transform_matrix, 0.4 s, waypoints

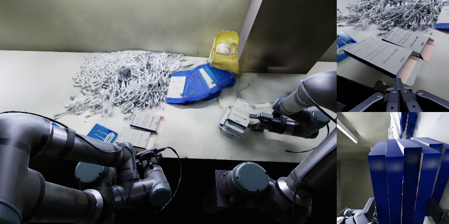R 327 -388 80, 20 98 -6, -3 -5 -100, 87. L 133 120 70, 73 31 -61, 39 -92 0, 1. Camera -189 -13 939, 54 4 -84, 5 -100 -1
right matrix: 0.979 -0.033 0.203 0.327 -0.205 -0.050 0.978 -0.388 -0.022 -0.998 -0.056 0.080; gripper: 0.087
left matrix: 0.567 0.390 0.726 0.133 0.237 -0.921 0.309 0.120 0.789 -0.003 -0.615 0.070; gripper: 0.001

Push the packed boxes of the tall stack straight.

right matrix: 0.978 -0.036 0.204 0.309 -0.206 -0.055 0.977 -0.414 -0.024 -0.998 -0.061 0.080; gripper: 0.088
left matrix: 0.567 0.390 0.726 0.133 0.239 -0.921 0.309 0.120 0.788 -0.001 -0.615 0.070; gripper: 0.000
